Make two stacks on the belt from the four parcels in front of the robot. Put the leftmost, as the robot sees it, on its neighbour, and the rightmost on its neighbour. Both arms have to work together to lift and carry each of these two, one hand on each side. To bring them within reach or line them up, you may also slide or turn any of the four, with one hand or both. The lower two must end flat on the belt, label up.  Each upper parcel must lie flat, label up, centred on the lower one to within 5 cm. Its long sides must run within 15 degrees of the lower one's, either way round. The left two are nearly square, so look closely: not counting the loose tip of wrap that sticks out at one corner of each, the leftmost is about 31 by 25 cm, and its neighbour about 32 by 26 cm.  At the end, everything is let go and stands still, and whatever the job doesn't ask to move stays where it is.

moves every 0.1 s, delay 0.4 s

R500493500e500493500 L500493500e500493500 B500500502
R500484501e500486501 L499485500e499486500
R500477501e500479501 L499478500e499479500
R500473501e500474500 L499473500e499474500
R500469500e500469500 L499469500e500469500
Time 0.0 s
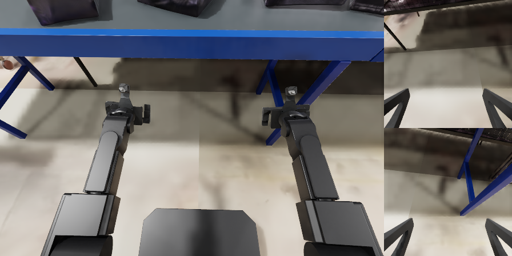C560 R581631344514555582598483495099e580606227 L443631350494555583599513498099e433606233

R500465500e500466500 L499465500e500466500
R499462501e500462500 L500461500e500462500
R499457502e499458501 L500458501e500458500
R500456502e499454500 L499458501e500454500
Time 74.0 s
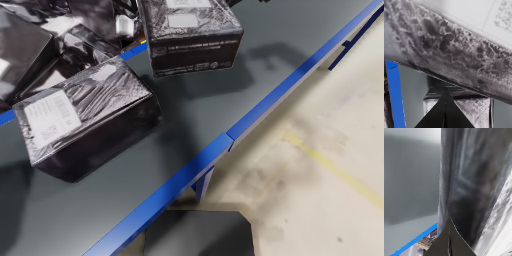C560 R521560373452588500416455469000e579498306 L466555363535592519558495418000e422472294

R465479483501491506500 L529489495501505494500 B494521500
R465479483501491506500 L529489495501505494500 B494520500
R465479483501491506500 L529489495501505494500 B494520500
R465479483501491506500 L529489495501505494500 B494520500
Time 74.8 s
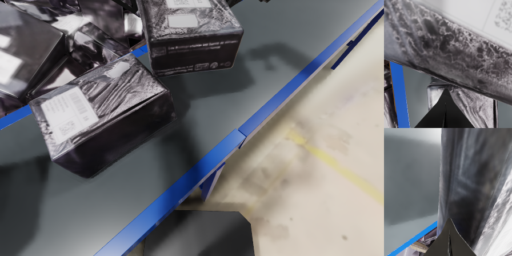C560 R521560373452588499416455469000e579498306 L466555363535592519557495418000e422472294

R465480483501491505500 L529489495501505494500 B493520500
R465479483501491505500 L529489495501505494500 B494521500
R465479483501491506500 L529489495501505494500 B494521500
R465479483501491506500 L529489495501505494500 B494521500
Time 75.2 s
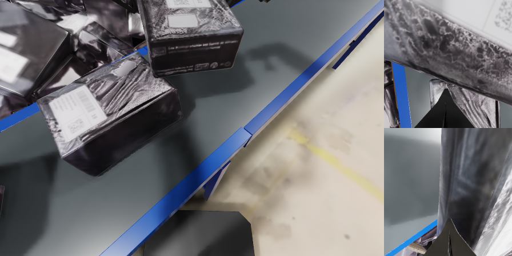C560 R521560373452588499416455469000e579498306 L466555363535592519557495418000e422472294

R465479483501491505500 L529489495501505494500 B494520500
R465479483501491505500 L529489495501505494500 B494520500
R465479483501491506500 L529489495501505494500 B494520500
R465479483501491506500 L529489495501505494500 B494520500
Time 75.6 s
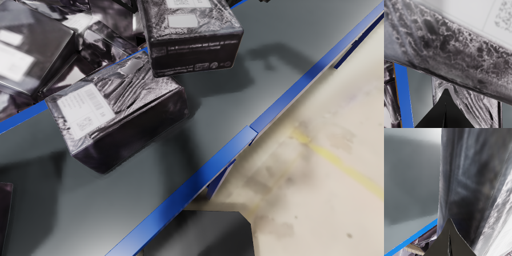C560 R521560373452588499416455469000e579498306 L466555363535592519557495418000e422472294

R465479483501491506500 L529489495501505494500 B493520500
R465479483501491505500 L529489495501505494500 B493520500
R465480483501491505500 L529489495501505494500 B493520500
R465479483501491506500 L529489495501505494500 B494521500
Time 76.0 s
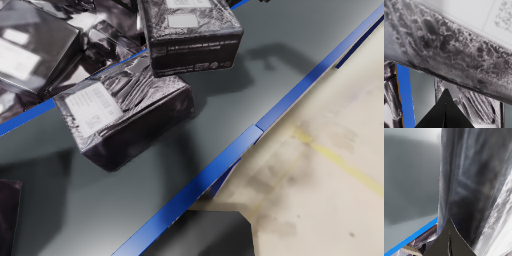C560 R521560373452588499416455469000e579498306 L466555363535592519557495418000e422472294

R465479483501491506500 L529489495501505494500 B494521499
R465479483501491505500 L529489495501505494500 B494521499
R465480483501491505500 L529489495501505494500 B494520500
R465480483501491506500 L529489495501505494500 B494520500
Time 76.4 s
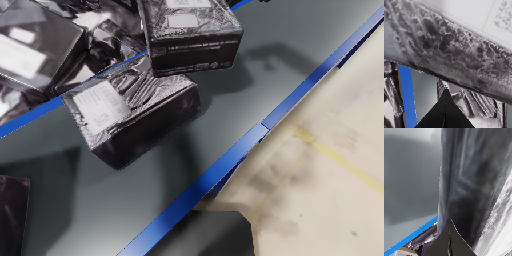C560 R521560373452588499416455469000e579498306 L466555363535592519557495418000e422472294

R465479483501491506500 L529489495501505494500 B494520500
R465479483501491505500 L529489495501505494500 B494520500
R465479483501491505500 L529489495501505494500 B493520500
R465479483501491505500 L529489495501505494500 B493520500
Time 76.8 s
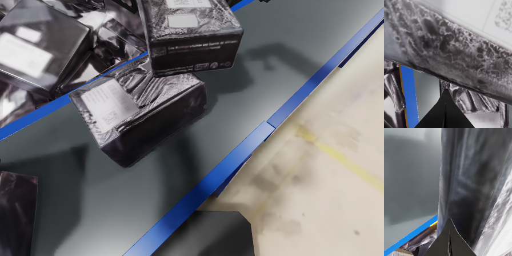C560 R521560373452588499416455469000e579498306 L466555363535592519557495418000e422472294

R465480483501491505500 L529489495501505494500 B493520500
R465479483501491505500 L529489495501505494500 B494521500
R465479483501491505500 L529489495501505494500 B494521500
R465479483501491505500 L529489495501505494500 B494521500
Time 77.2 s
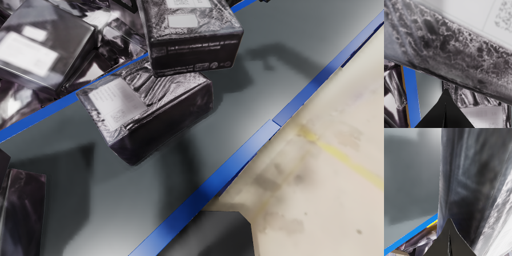C560 R521560373452588499417455469000e579498306 L466555363535592519557495418000e422472294

R465479483501491506500 L529489495501505494500 B494520500
R465479483501491506500 L529489495501505494500 B494520500
R465480483501491505500 L529489495501505494500 B493520500
R465480483501491505500 L529489495501505494500 B493520500
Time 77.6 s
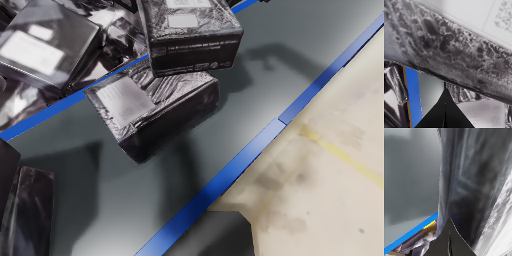C560 R521560373452588499417455469000e579498306 L466555363535592519557495418000e422472294

R465479483501491505500 L529490495501505494500 B493520500
R465479483501491505500 L529489495501505494500 B494520500
R465479483501491506500 L529489495501505494500 B494520500
R465480483501491505500 L529489495501505494500 B494520500
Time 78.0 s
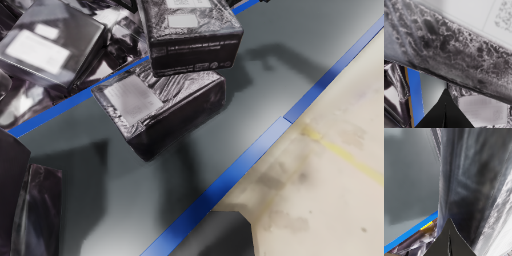C560 R521560373452588499417455469000e579498306 L466555363535592519557495418000e422472294

R465479483501491505500 L529489495501505494500 B494520500
R465480483501491505500 L529489495501505494500 B495516500
R465480483501491505500 L529489495501505494500 B497511500
R465479483501491506500 L529489495501505494500 B498507500
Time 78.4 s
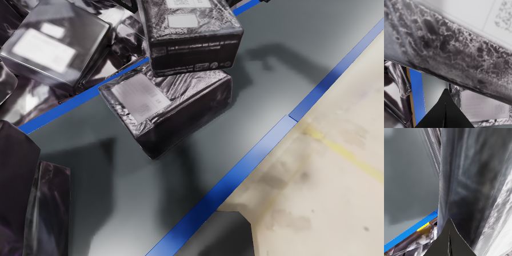C560 R521560373452588499417455469000e579498306 L466555363535592519557495418000e422472294

R465479483501491505500 L529489495501505494500
R465479483501491505500 L529489495501505494500
R465480483501491506500 L529489495501505494500
R465479483501491506500 L529490495501505494500
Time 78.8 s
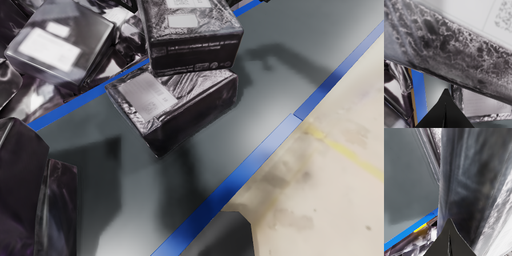C560 R521560373452588499417455469000e579498306 L466555363535592519557495418000e422472294

R465479481501492505500 L529489495501505494500
R464479480501493505500 L530489494501506493500
R463478474501493506500 L531489494501508493500
R461478469500494506500 L532489493501509493500
R459478463500494506500 L533489494502510493500e496506502
R457477460501494506500 L533489493502511492500e495507502
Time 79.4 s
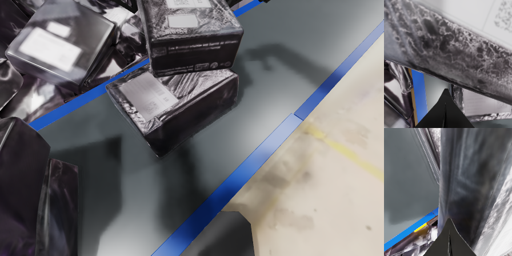C560 R521560373453588500416455470000e580497306 L466555363535592519557494418000e422472294

R458477458500495506500 L535489491501511490500
R458476457501496507500 L534489491501512492500
R459475458501496507500 L535487491501512492500
R461474458501496507500 L535488491501512491500
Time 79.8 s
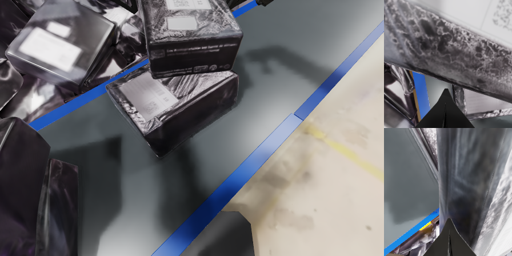C560 R521560371453588505414455477000e583495304 L466555363536592517552495415000e420473295

R460473459502496507500 L534489491501512491500
R461473459502497507500 L534490490500512491500
R462472460502497507500 L534490490500512491500
R462471462502497507500 L535491490500512491500
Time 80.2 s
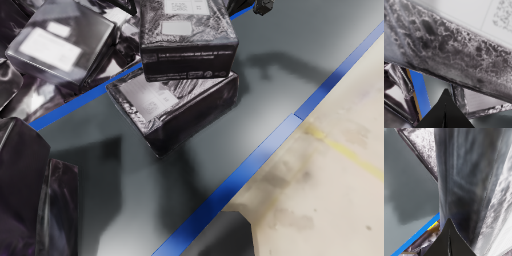C560 R521560364454588512411455490000e590493301 L465555362538591513544495410000e419476295

R463471464503498507500 L535491489500512491500
R463471466503498507500 L535492489500512491500
R465471468503497508500 L536492488499512491500
R465471471504497508500 L536493488499511491500
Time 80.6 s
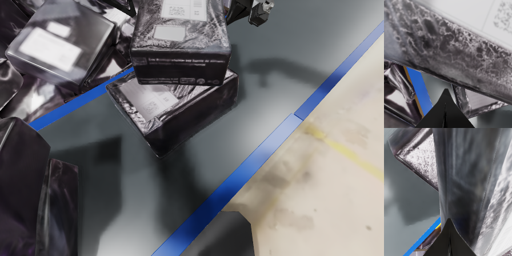C560 R521561357456588517411455500000e593492299 L465556361541591510536494407000e418478296

R467473473503498508500 L537493487499511491500
R468475474503498507500 L537493485498512491500
R469477476503498507500 L538493485498512491500
R471477478503498508500e501505501 L538493486499512491500
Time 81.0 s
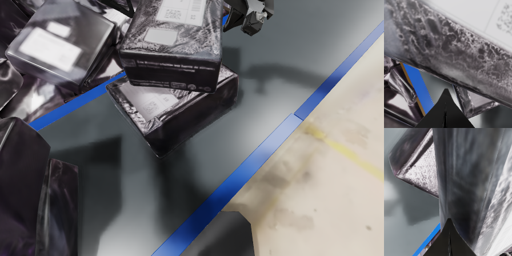C560 R519559350458588524411455510000e596492297 L464556361543590508529495404000e418480297

R472478480503499508500e502506501 L539493486499511491500
R473478481502499508500 L539493485498511491500
R473478483503499507500 L538493484498511492500
R474478485503500508500 L538492485498511492500
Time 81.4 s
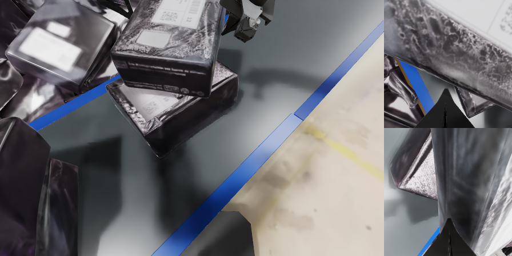C560 R518559346460588527412455516000e598493297 L463557361544590505524494403000e418481298

R475480485503499507500 L539493485498511492500
R476480486503499507500 L540494485498511491500
R477480487503500507500 L540493484497512492500
R477480489503500507500 L540493484497511492500e516497507
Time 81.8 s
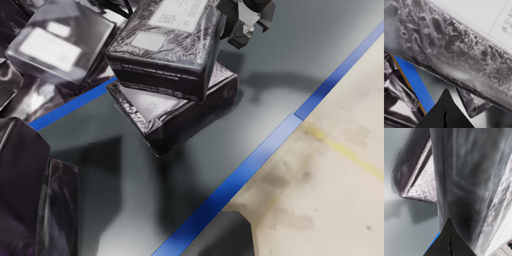C560 R516559341461587530415454524000e599497297 L463557360545589503519494402000e418483298

R478480490503501506500 L541493485498511492500e517496507
R478480490503501506500 L540495483497512494500
R477480491503500506500 L539493484497511494500
R477481491503501507500 L538494484498511493500
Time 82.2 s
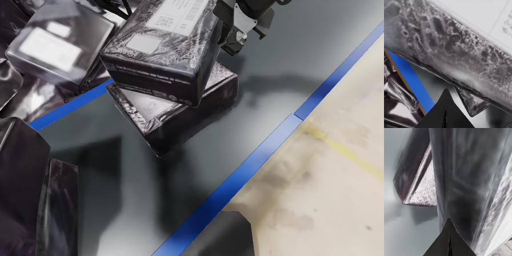C560 R515559338462587532416453528000e600498298 L463558360547588501516493401000e418484299

R477482490503501506500 L538495484498511493500
R477483490503501506500 L539495483497511492500
R477483491503502506500 L539495483497511492500
R478484491503503505500 L539495482497512492500
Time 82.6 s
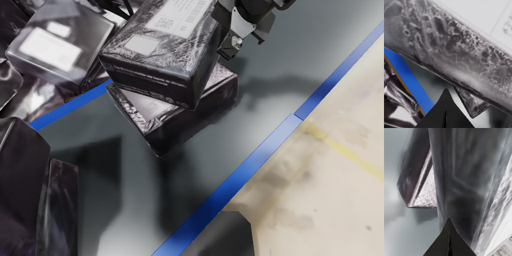C560 R515559335465587535418453533000e600499298 L464558360547588500512493401000e420484300

R480485491503503504500 L540495481496512492500e515499507
R481485492503503504500 L541495481496512492500e516499507
R481483493503504505500 L540497481496513494500
R481482494504505505500 L540496481496513493500
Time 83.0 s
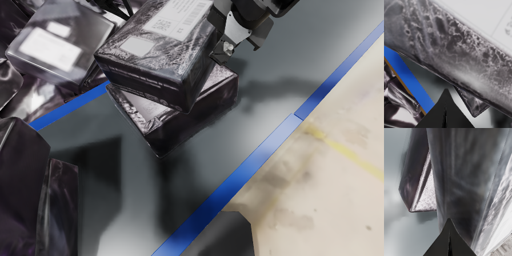C560 R513559332466586537421452538000e599499298 L464559359547588498508494401000e420485300

R482482494504506504500 L541496481496513492500
R483482494504506504500 L541498480496513492500
R483482495505507504500 L541498479496513491500
R483481496505507504500 L541497479495513491500
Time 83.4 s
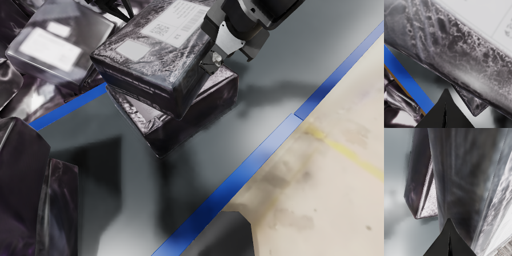C560 R511561327469587538424453544000e597499299 L464560359547588495503493400000e422485301

R485480499505504503500 L540497479495512492500e516500507
R486480502504504504500 L540497480496512492500e517498507
R487480503504506504500e493495502 L538498478495513494500
R487480504505506504500 L537496478495512494500
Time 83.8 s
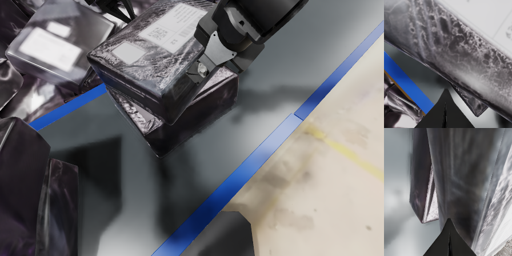C560 R509562322473587542429453553000e594499300 L465560358548587492496493400000e422487302

R486481505505505505500 L536496479495511493500
R487482504504505505500 L537497479495511493500
R488483504503505505500 L537498479495511493500
R489484506503503504500 L537499478495510493500
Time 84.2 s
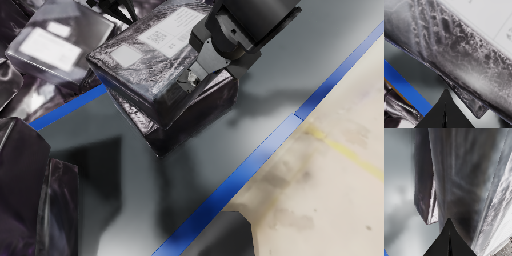C560 R508562320476587543431454555000e592498301 L466561357548587490493493401000e423488303

R491484509503502504500 L537498479494510493500e514498505
R491484510504502504500 L536497479494510493500e514497505
R492483511504503504500 L535497479495510495500
R492483512504503504500 L534496479495509494500
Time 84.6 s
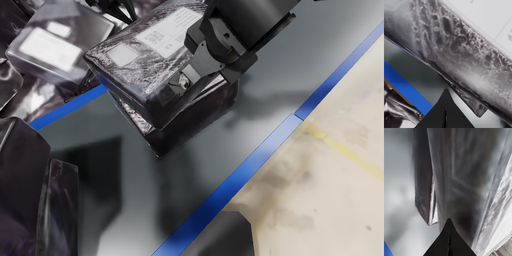C560 R506562318477586545433453557000e591499302 L466561357548587489490493401000e424488303

R492483512504503504500 L534497479495509494500
R492483512504503504500 L534497479495509494500
R492483512504503504500 L534496479495509494500
R492483512504503504500 L534496479495509494500
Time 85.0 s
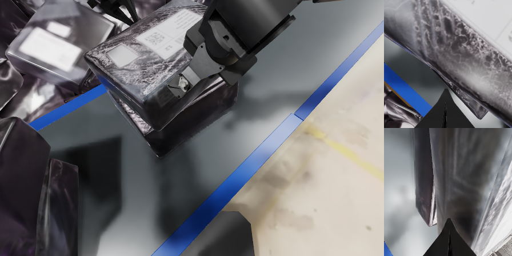C560 R506562317477587544433453557000e591499302 L467562357549586488490493401000e425488304

R492483512504503504500 L534496479495509494500
R492483512504503504500 L534496479495509494500
R492483512504503504500 L534496479495509494500
R492482512504503504500 L534496478495509494500
R491482513504503504500 L536497477495509494500
R490482516504504504500 L538497474494510494500
R489481518504504505500 L541497470492511493500
R489480520505505505500 L543497468492512493500
R489479522505507505500 L546497467492513493500e520493505
R489479522505508505500 L546498467492514493500e521494506
R490480521505508505500 L546499467491515494500
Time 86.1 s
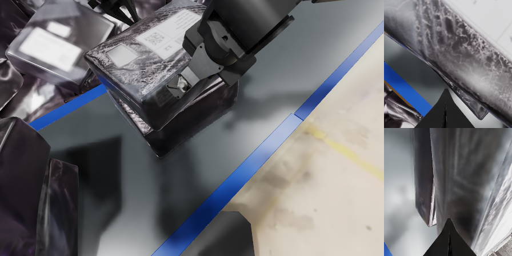C560 R505562317476587544433453557000e590499302 L467562358549587489491493401000e425488304

R492482521505509505500 L546502467491514493500
R493483520505509505500 L546505468490514493500
R493484519505508504500 L547507468490515492500
R493484518506508504500 L547508470490514492500
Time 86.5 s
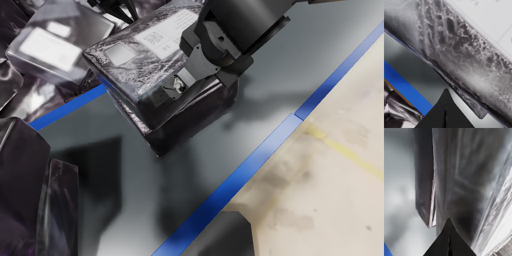C560 R504562316477587544433453558000e589499303 L467561358549587490490494401000e427487304

R492484518506508505500 L546507471491513491500e519507509
R492485517505508505500e494486499 L546506472491514492500e521505509
R492488518505507504500e494486499 L545508471491513493500
R494487520507505503500 L544511472491511492500
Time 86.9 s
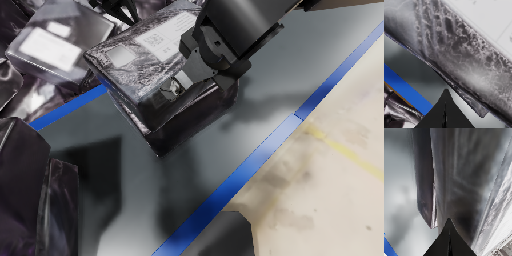C560 R504563316479587545436453561000e588500303 L467563358547587487487493401000e428488305

R492485522507505504500 L541512471491510492500
R492486523507504505500 L540510472491510492500e516504506
R492487522506505505500 L540508471491510492500e518501506
R494489521505505504500e497491499 L540508469491510495500
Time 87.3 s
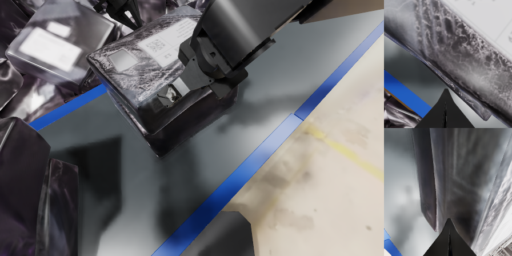C560 R504566315481587545438454564000e587500304 L468566358547587485483492402000e430490306

R495491519504505504500e497491499 L541508468491511495500
R497492518504505502500 L542510466490511494500
R498493517505505502500 L543511466490511494500
R498494516504504502500 L543512465490511494500e521501506
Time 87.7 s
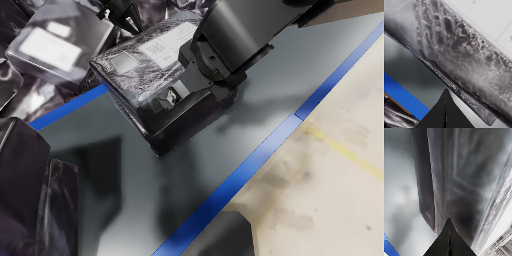C560 R503567315480586546439452563000e586500304 L467569359548586485484492402000e431491307

R498494516504504502500 L543512465490511494500e521500506
R498493516503504502500 L543512464490512496500
R499493515503504502500 L543511463490511495500
R499493515503504502500 L543511463489511495500
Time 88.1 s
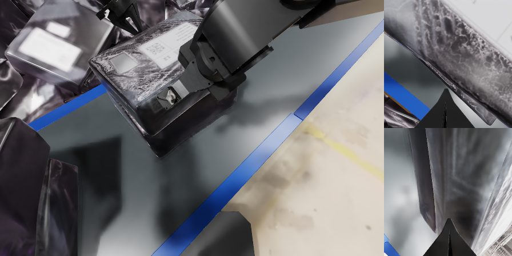C560 R503567315479586547439451563000e586500304 L467569359549586485484492402000e432491307

R499493515503504502500 L543511463489511494500
R499493515503504502500 L543511463489511494500
R499493515503504502500 L543511463489511494500
R499493515503504502500 L543511463489511494500
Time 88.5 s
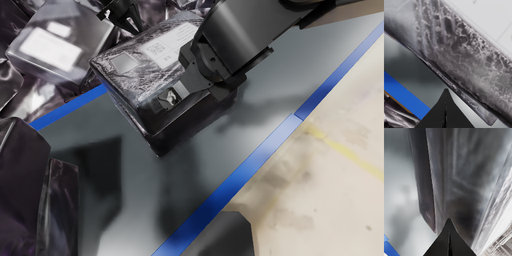C560 R504567315480586547439451563000e586500304 L468569359548586486484493402000e433489307

R499493515503504502500 L543511463489511494500
R499493515503504502500 L543511463489511494500
R499493515503504502500 L543511463489511494500
R499493515503504502500 L543511463489511494500
R499495512503504502500 L539511467490511495500
R500497510503503502500 L536510470491510495500
R501500505502501501500 L529509477493508496500
R502501501500500500500 L523508483495506496500
R503504496499499499500 L517506489497505497500e511499503
R504507491498498499500 L510504495499503498500e511497502
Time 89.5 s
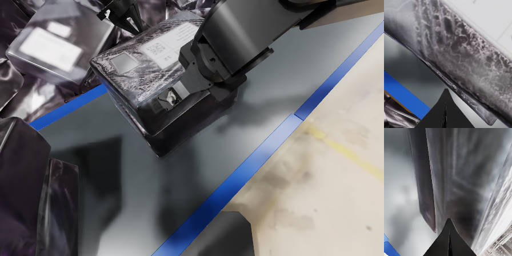C560 R504567315480586548439451562000e586500304 L468569359548587486484493402000e434489307

R506506487 L501503495
R510507484e504497498 L493502495499501500500
R513500481e507490496 L486497494
R515491482499498498500 L479492493
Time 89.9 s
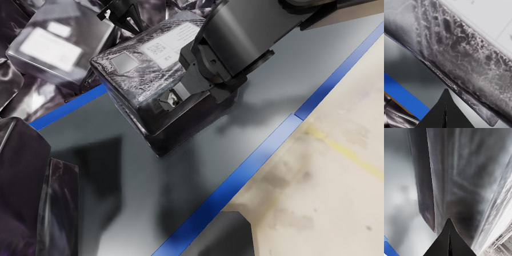C560 R504567315479585548439450562000e586500304 L468569359549586486482494402000e434489307

R514471489 L478478491e486482489
R511458493 L484465492e491472486
R507448496503500500540 L487460490501500500540
R506449496502500500540 L489463488500501500540
